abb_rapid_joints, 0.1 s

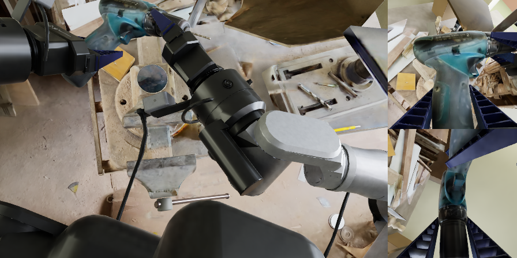R joints -90 -44 59 -126 -30 55 -133, 408 167 362, 54 78 -31, -12 43 89, 47. L joints 6 73 48 -135 102 72 56, 349 243 319, 64 -50 -58, -27 -86 44, 57. Camera 129 63 859, 25 -2 -97, 34 -93 11
T_ROB_R: MoveAbsJ [-90.2,-44.3,59.0,-126.0,-30.1,55.4,-133.0], vmax, fine, tool0;
T_ROB_R: g_MoveTo 46.7;
T_ROB_L: MoveAbsJ [5.5,73.0,48.3,-135.5,102.4,72.0,56.4], vmax, fine, tool0;
T_ROB_L: g_MoveTo 56.8;

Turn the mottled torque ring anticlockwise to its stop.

T_ROB_R: g_MoveTo 41.9;
T_ROB_L: g_MoveTo 15.4;
